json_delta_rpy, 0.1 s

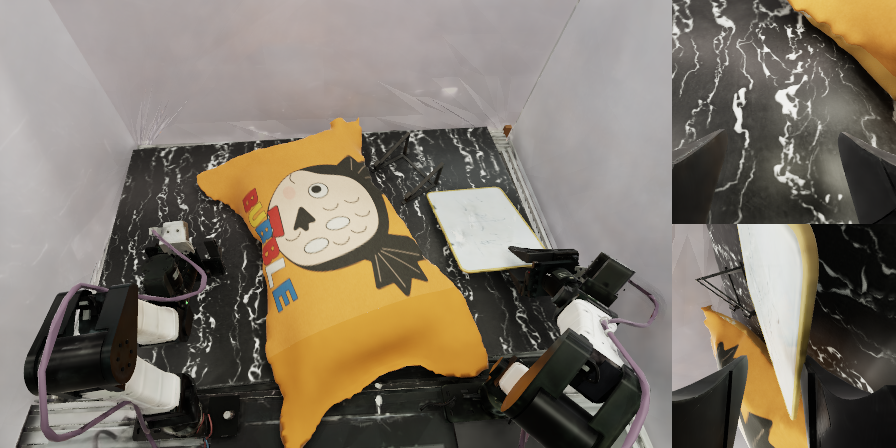R 267 -400 99, 83 1 -56, -56 -3 -83, 43. L 353 322 52, 96 2 -30, 4 -100 7, 89. Camera -102 18 841, 55 -3 -84, -5 -100 0

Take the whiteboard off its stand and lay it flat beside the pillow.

{"right": {"position": {"x": -0.8, "y": -0.3, "z": -8.1}, "rotation": {"roll": -0.1, "pitch": 1.4, "yaw": 0.1}, "grip": 0.55}}
